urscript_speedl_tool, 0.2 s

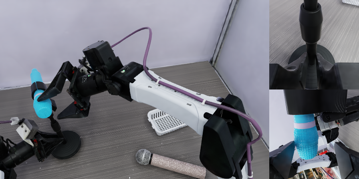R -217 471 377, -91 42 1, 42 91 -4, 72. L -256 667 395, 71 10 70, 70 -2 -71, 16. Camera 741, 0 73 68, 100 -1 0

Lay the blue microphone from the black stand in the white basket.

speedl(in_tool([0.000, -0.003, 0.031, 0.00, -0.01, -0.01]), a=5) # right
rq_move(53) # right
speedl(in_tool([0.000, 0.000, 0.000, 0.00, 0.00, 0.00]), a=5) # left
rq_move(252) # left
